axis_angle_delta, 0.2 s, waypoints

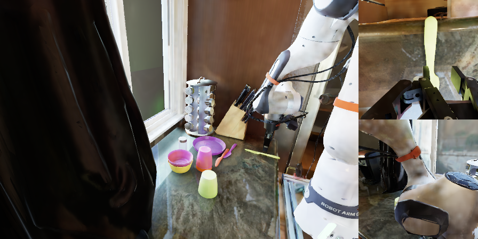R 168 -348 50, 0 1 -100, 9 100 1, 36. Camera 234 544 534, 40 -83 -39, -90 -44 0

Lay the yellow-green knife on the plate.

position: -0.1 -0.6 -0.1; rotation: -0.77 0.08 0.63 1.0
